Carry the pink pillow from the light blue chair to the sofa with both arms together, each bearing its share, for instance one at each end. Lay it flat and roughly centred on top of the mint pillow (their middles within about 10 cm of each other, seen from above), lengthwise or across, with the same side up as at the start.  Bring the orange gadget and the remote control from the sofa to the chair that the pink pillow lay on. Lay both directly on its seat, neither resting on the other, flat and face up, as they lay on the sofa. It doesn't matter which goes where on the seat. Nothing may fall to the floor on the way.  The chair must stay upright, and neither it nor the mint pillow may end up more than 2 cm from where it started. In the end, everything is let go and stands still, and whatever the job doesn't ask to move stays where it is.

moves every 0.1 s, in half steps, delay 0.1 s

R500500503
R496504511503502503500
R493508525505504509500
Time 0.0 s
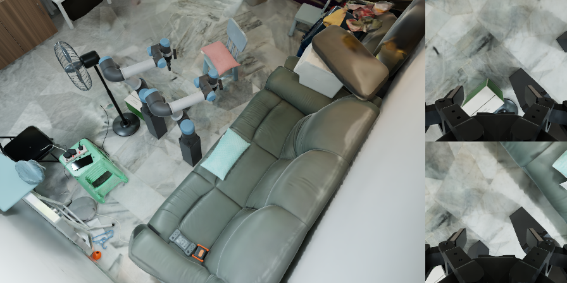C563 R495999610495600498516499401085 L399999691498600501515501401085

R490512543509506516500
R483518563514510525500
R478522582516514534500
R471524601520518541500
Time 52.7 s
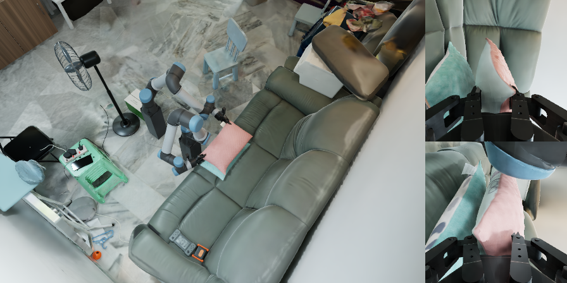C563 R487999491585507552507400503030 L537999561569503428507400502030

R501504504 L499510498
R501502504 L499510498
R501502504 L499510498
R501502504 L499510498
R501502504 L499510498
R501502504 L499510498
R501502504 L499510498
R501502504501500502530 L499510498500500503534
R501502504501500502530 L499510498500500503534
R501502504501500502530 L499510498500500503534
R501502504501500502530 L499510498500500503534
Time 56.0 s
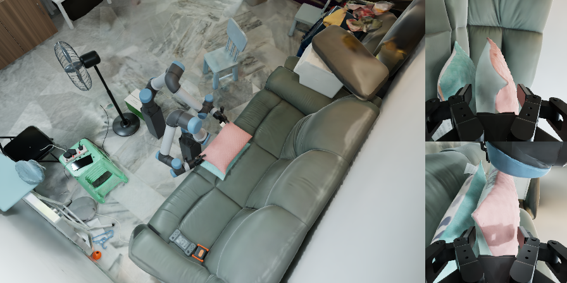C563 R482999486585508552507400502059 L532999566569504428508400503064

R466496463 L463494537
R466496463 L463494537
R466496463 L463496537
R474496473 L471496530
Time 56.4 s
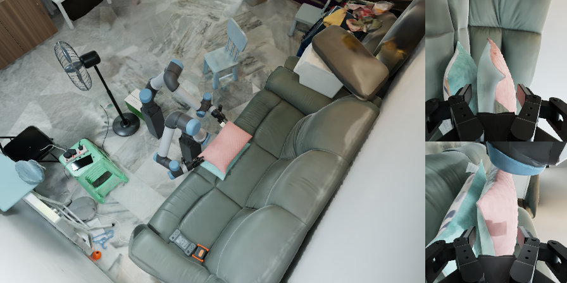C563 R478999482585508552507400502059 L528999570569504428508400503064

R474494473 L471496530
R475492471 L471496530
R473490468 L468494533
R470490465 L465494536
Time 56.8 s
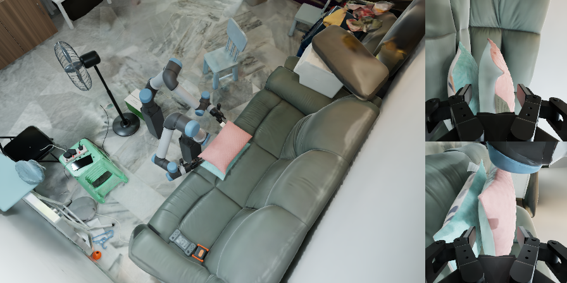C563 R475999479585508552507400502059 L525999573569504428508400503064

R469488464 L463494537
R469488464 L463494537
R470488462 L463494537
R471458448 L454466548503502495500
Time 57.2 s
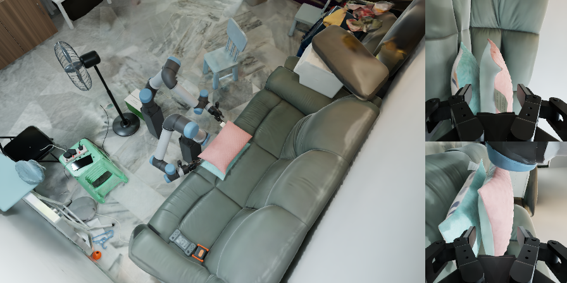C563 R472999475585508552507400502059 L522999577569504428508400503064

R474426433 L443438557503502492500
R477412430 L446420554505502488500
R482406431 L451410547504500486500
R489428451 L465430533504500489500
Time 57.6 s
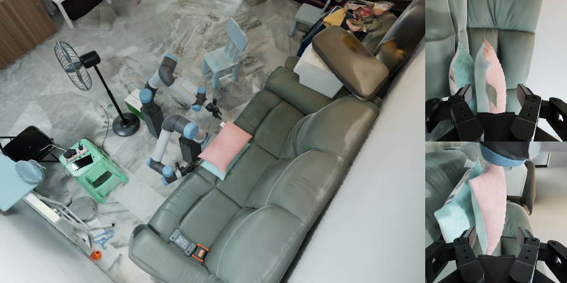C563 R468999468585507552507400502059 L516999583569503427505400502064

R495450467 L477452522502500493500
R498470483 L486472512
R501484492 L491486508
R502492496 L494494505
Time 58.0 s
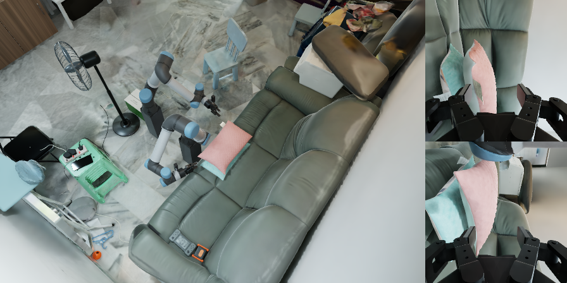C563 R467999463585507552507400502059 L513999586569501428502400501064

R502496496 L494496502
R502496499 L496498501
hold
hold
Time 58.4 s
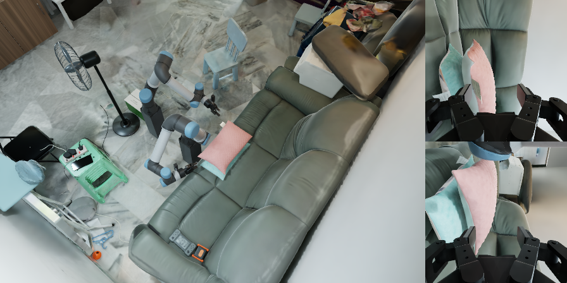C563 R467999462585507552507400502059 L513999586569501428502400500064

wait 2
R495506494493496501500
R482520473476490502500
R463538439449478505500
R441556398417462505500
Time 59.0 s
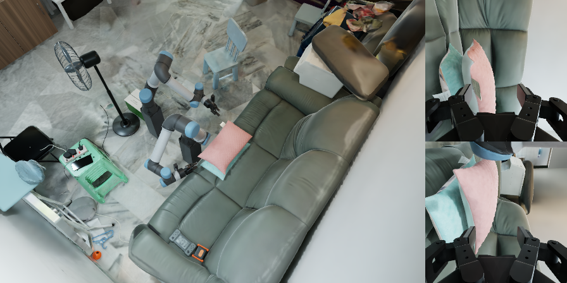C563 R467999461584510553508400506059 L512999586569501427502400500064

R420568350392444506500
R405572304371428506500
R399568264361414507500
R420550307389428506500
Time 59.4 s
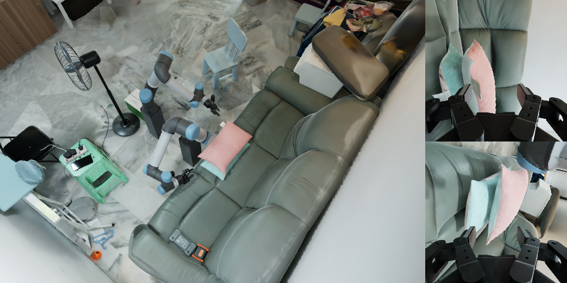C563 R457999443570540559503415553059 L512999586569501427502400500064

R426536289390422508500
R434520280397420510500
R440506272399418511500
R451496284410422512500
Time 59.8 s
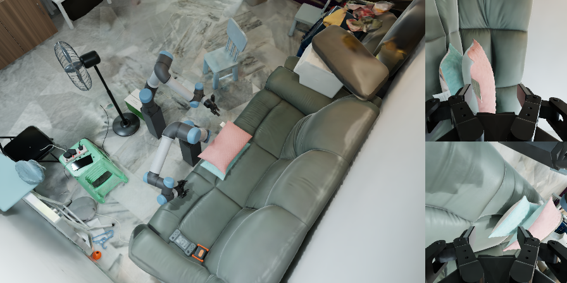C563 R449999420552566555486444581059 L512999586569501427502400500064

R463492326430438510500
R476492381454458508500
R487498430473474505500
R491502463487486503500
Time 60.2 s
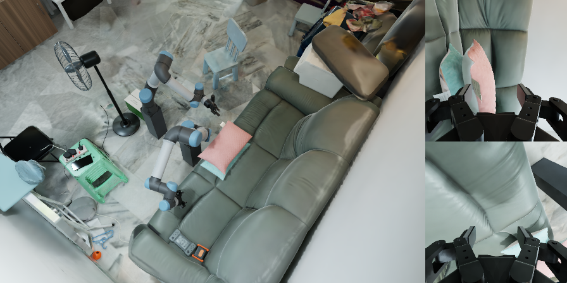C563 R444999398536583542465470589059 L513999586569501428502400500064

R496504483494492502500
R496506493
R496506495
R497506497
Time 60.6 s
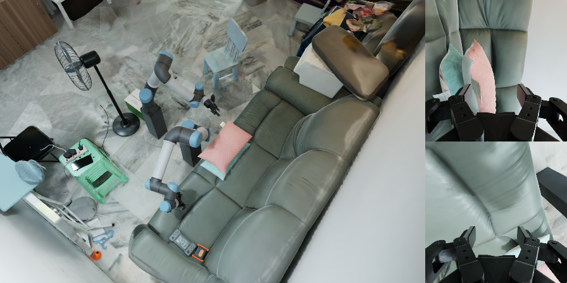C563 R444999395533585540461473588059 L513999586569501428502400500064

R499506498
hold
hold
hold
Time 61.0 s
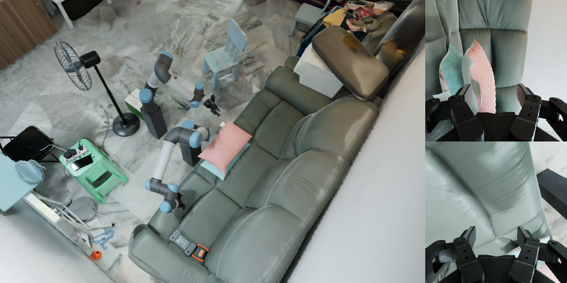C563 R443999395532586540460473588059 L513999586569501428502400500064

hold
R498502489497496500500
R495510451486484502500
R490520397470464505500
R489530335453442509500
R492536277438420517500
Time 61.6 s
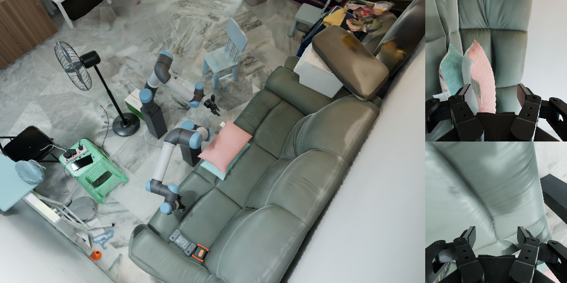C563 R443999390529588538455478587059 L513999586569501428502400500064

R503538231427402523500
R506528281442420518500
R520524263440412525500
R536516260440410528500
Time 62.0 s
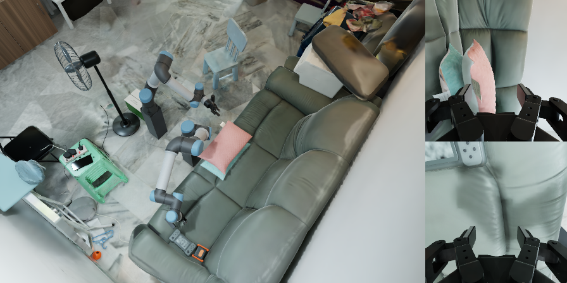C563 R442999362512597520429494570059 L513999586569501427502400500064

R549510251437406534500
R560502260439408537500
R562496293446418536500
R551494345460438530500
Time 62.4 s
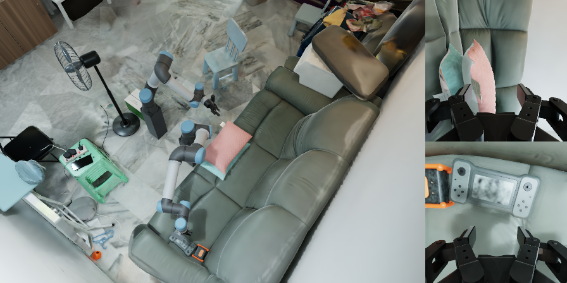C563 R447999333496600497408498540059 L513999586569501427502400500064

R537494399473460521500
R523496444484476512500
R512498471492488507500
R507498486497494503500
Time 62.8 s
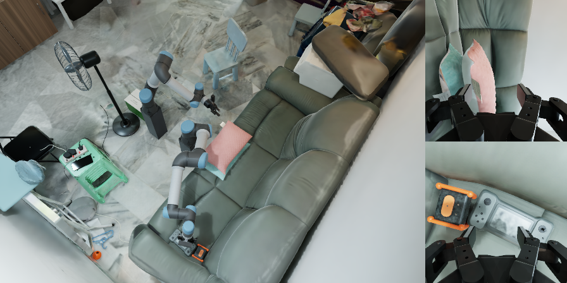C563 R452999318489598482402493521059 L513999586569501427502400500064

R502498493
hold
hold
hold
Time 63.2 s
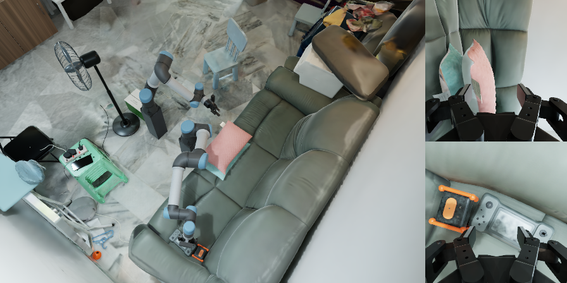C563 R453999317488597480402492519059 L513999586569501427502400500064

hold
L499488496
L495456485500504500500
L489406469500510500500
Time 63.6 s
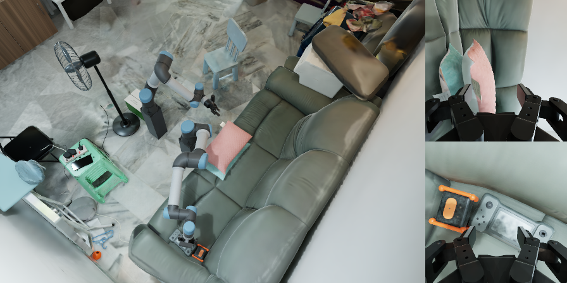C563 R453999317488597481402492519059 L513999586569501427502400500064

L477344452502516499500
L458282436500522497500
L432230427500526497500
L436276441500520497500
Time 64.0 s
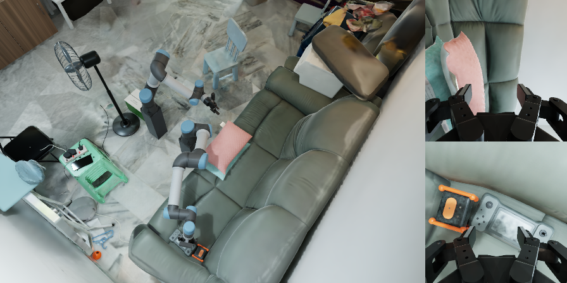C563 R453999317488597481402492519059 L510999581565501424502400500064

L409252444500522497500
L382236449500524497500
L398288461499520498500
L372272465499522498500
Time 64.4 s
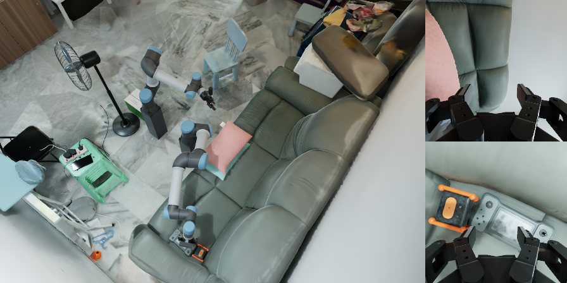C563 R453999317488597481402492519059 L501991574557501418501400500064

L353272474499524498500
L378320481500518500500
L368322488502518499500
L373344494502516499500
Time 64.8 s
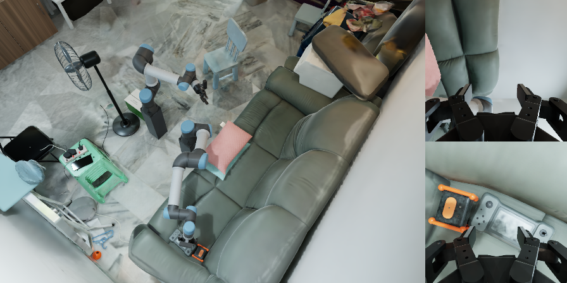C563 R453999317488597481402492519059 L486965570550500413501400500064

L391374496500514497500
L421410500499510498500
L449444499499506498500
L472468501
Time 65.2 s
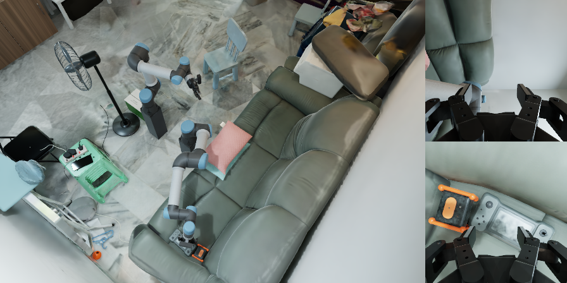C563 R453999317488597481402492519059 L473950569545500411501400500064

L484484500
L493490501
L496494501
L497496500
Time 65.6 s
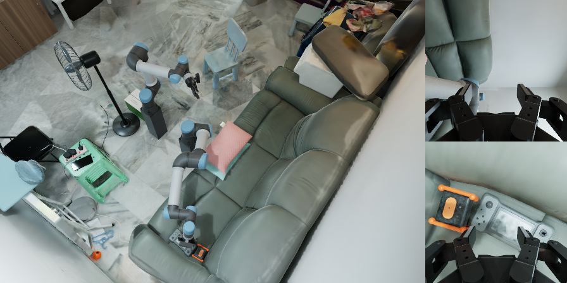C563 R453999317488597481402492519059 L471947569544500410500400500064

hold
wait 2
L498500491
L486500465500506500500
L467500425500514500500
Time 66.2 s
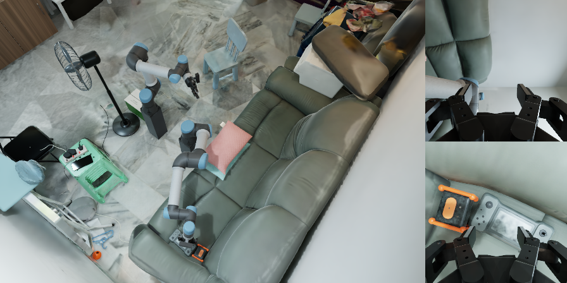C563 R453999317488597481402492519059 L470947569544500410500400501064

L441500379500524500500
L410500335500534500500
L376500295501544502500
L338502267501552502500
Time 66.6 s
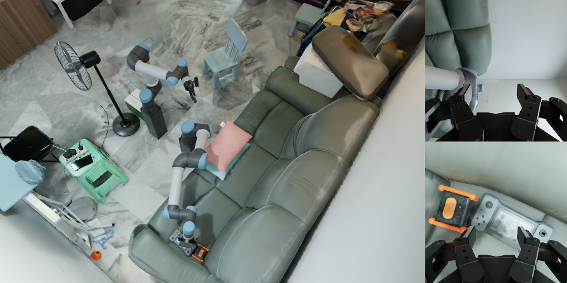C563 R453999317488597481402492519059 L462946553534499406500400501064

L366502314501542502500
L335502307500546500500
L305500301500548500500
L338500344500540500500
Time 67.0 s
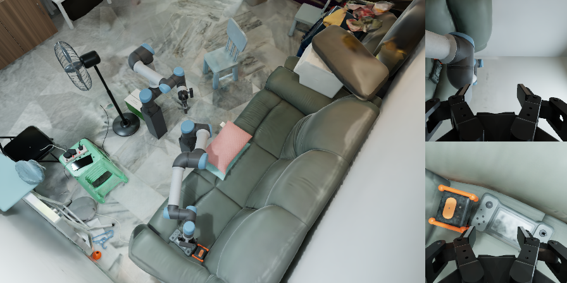C563 R453999317488597481402492519059 L446946531517500401501400500064

L304500334500544500500
L274502336500550500500
L314502373502540499500
L282504374502544499500
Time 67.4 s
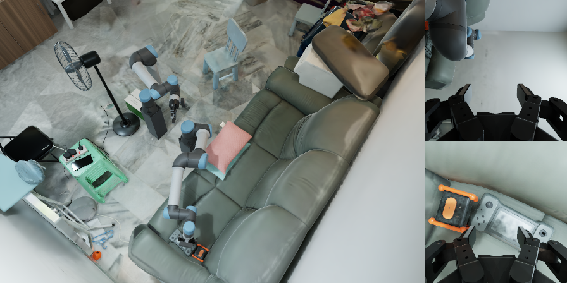C563 R453999317488597481402492519059 L423946511497499400500400501064

L265504384502546499500
L311504412500536500500
L295504418500538500500
L295504431500538500500
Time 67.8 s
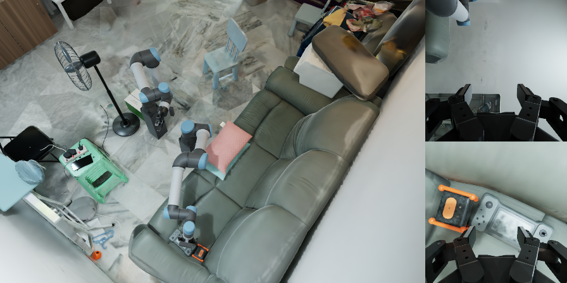C563 R453999317488597481402492519059 L397945497479500402500400500064

L296504441500536500500
L315504454501534502500
L355504467501526502500
L404504480503516500500
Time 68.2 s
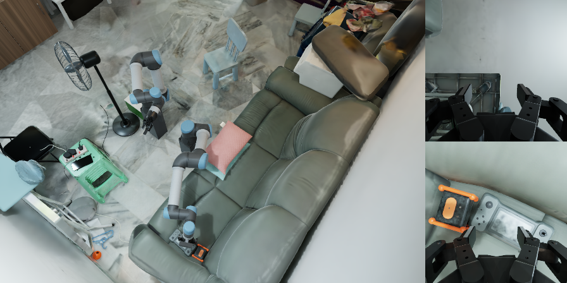C563 R453999317488597481402492519059 L374945489465499406500400501064

L444504490502510499500
L472504495
L487504498
L496502498
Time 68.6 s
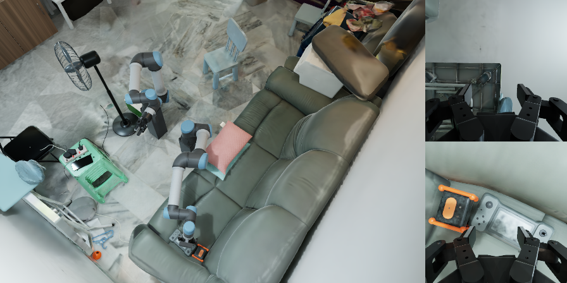C563 R453999317488597481402492519059 L364945488459500409500400500064

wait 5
R499530480497506500500
R499594440493516504500
R499662411488528505500
R501684406487530506500
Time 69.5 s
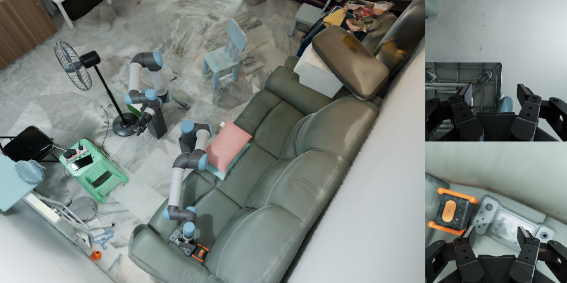C563 R452999314488597480403492521059 L364946487459500409500400500064

R501654428490524504500
R502608456494516502500
R502566477496510501500
R502538490
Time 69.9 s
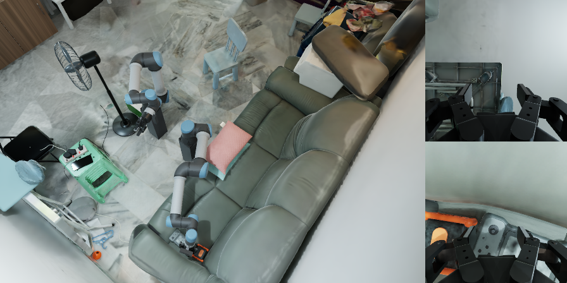C563 R452999305484596476406492532059 L364946487459500409500400500064

R503522497
R504516499
R503512500
R501510502
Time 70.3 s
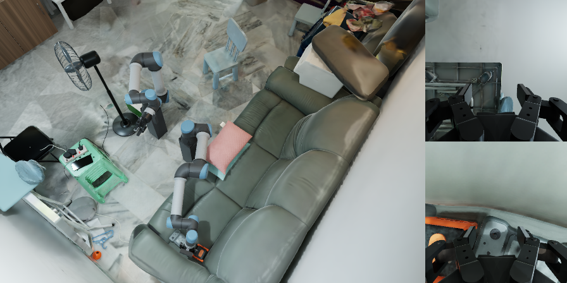C563 R452999304483596476406492534059 L364946487459500409500400500064

R501506502
hold
hold
R500500500500498500470
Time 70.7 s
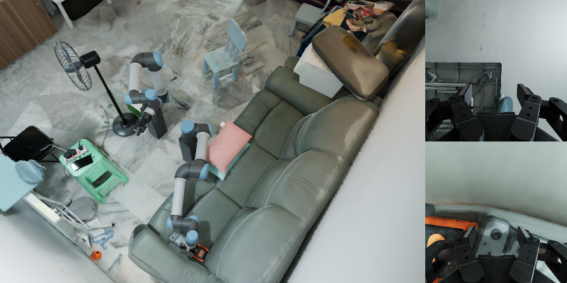C563 R452999304483596476406492534059 L364946487459500409500400500064

R500502500500498500470
R500502500500498500470
R500502500
R500502500500500500482
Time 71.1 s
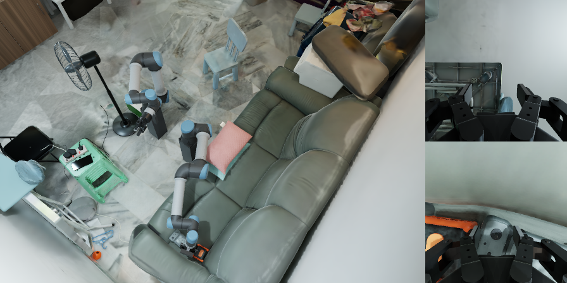C563 R452999304483596476406492533040 L364946487459500409500400500064

R500502500
R500502500
R500504500
R500504500
R500504500
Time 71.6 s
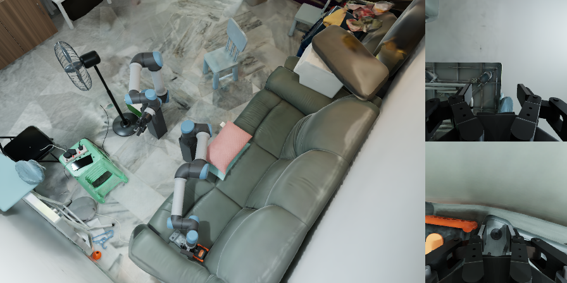C563 R452999304483596476406492533029 L364946487459500409500400500064

R500506500
R499506498
R499506498
R499506498
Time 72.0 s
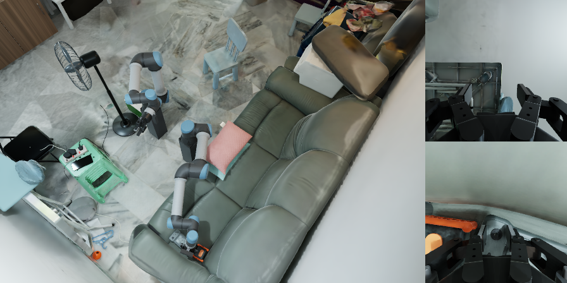C563 R452999304483596476406492533029 L364946487459500409500400500064

R499504498
R499504498
R499504498
R500506500
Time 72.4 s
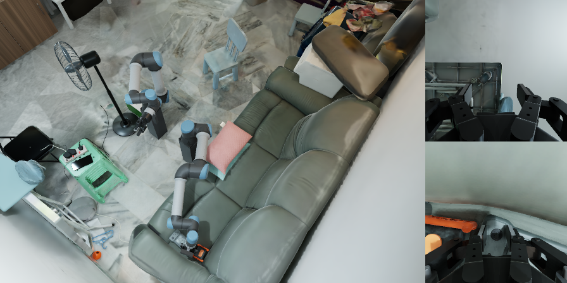C563 R452999304483596476406492533029 L364946487459500409500400500064

R500506500
R500508500
R500500500
hold
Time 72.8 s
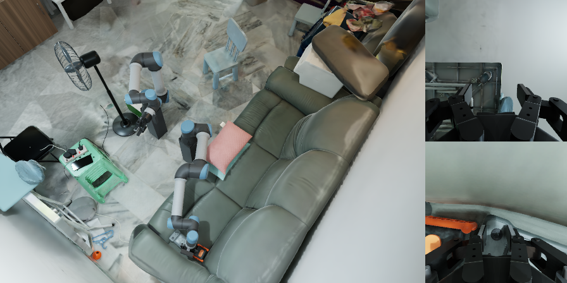C563 R452999304483596476406492533030 L364946487459500409500400500064

hold
R500496503
hold
R500494503
R500492503
R501492502
R500492500
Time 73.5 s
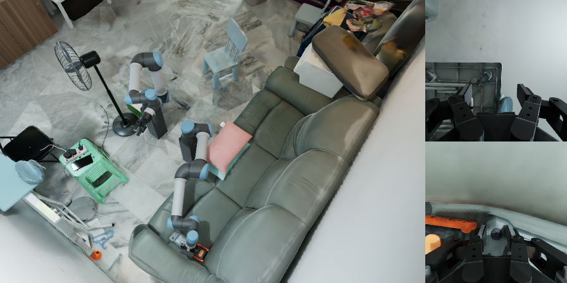C563 R452999304483596476406492533030 L364946487459500409500400500064

R500494500
R500494500
R500494500
R500496500
R500496500
R500496500
R500496500
R500496500
R499496498
R499496498
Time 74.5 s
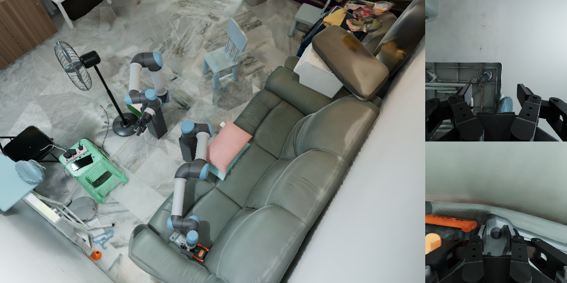C563 R453999305483596476406492533030 L364946487459500409500400500064

hold
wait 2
R499498498500500500470
R499498498500500500470
R500498500500500500470
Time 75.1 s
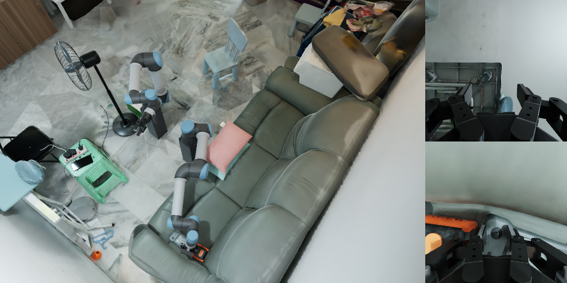C563 R453999304483596476406492533030 L364946487459500409500400500064

hold
R500506503500500500482
R500506503500500500494
R500506503500500500494
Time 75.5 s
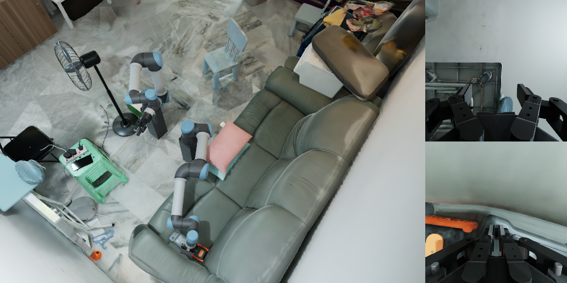C563 R453999304483596476406492533007 L364946487459500409500400500064

R498506501500500500494
R498506501
R498506501
R498506501
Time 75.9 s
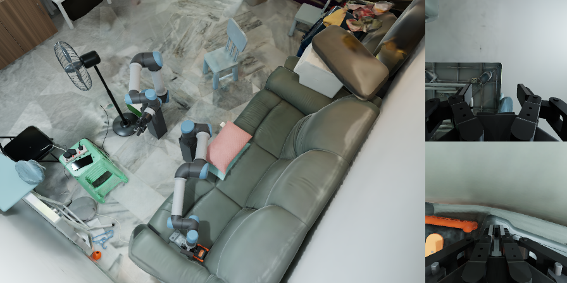C563 R453999304483595475406492533007 L364946487459500409500400500064

R498506501
R498506501
R498506501
R498506501
R498506501
R498506501
R498506501
R498506501
R498506501
R500502513
R500498524
R502494536
R501494541
R495492546501502502493
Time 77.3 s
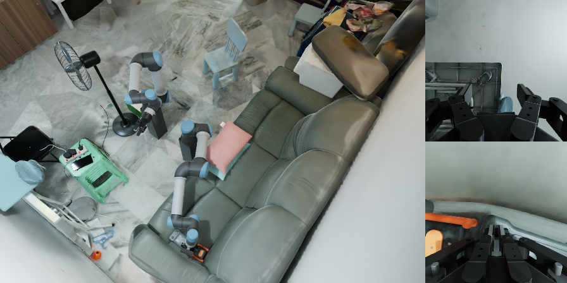C563 R453999306483595475406492533007 L364946487459500409500400500064

R490490546501504502493
R485490547501506502493
R480490547501506502494
R477490547501508502494
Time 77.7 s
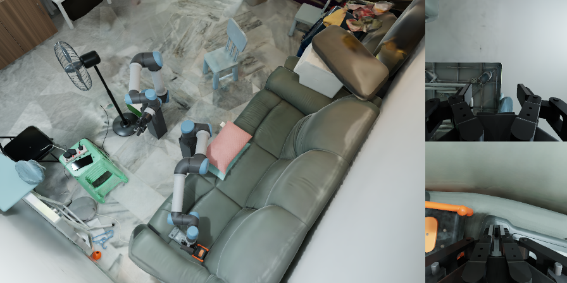C563 R452999312483596476406492534006 L364946487459500409500400500064

R477490547500508500494
R477490547500508500494
R482490537
R480490535
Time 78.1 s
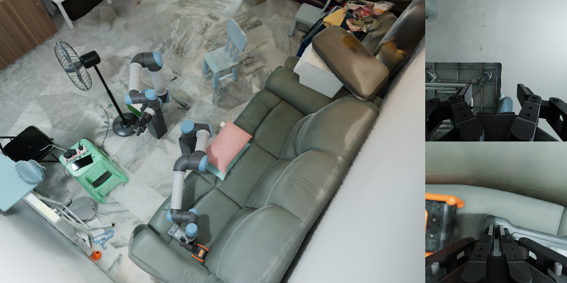C563 R450999317482596477407491537006 L364946487459500409500400500064

R479490537498506501494
R477490538
R474490541500506503494
R474490543500506503494
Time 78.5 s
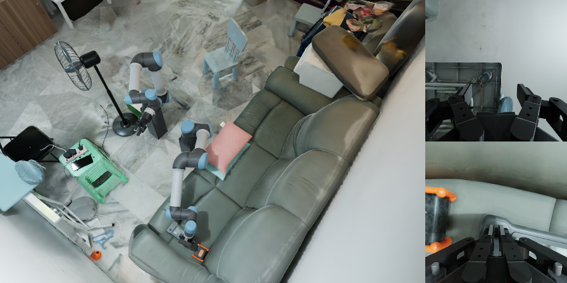C563 R448999322482596478408491538006 L364946487459500409500400500064

R474490543500506503494
R474490543500508500494
R478492535500506500494
R478490535500506500494
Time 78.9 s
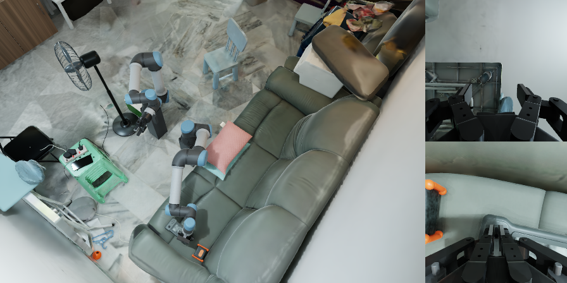C563 R445999327481596479409491541006 L364946487459500409500400500064

R479490537498506501494
R479490540498506501494
R477490541498506501494
R478488542498506501494
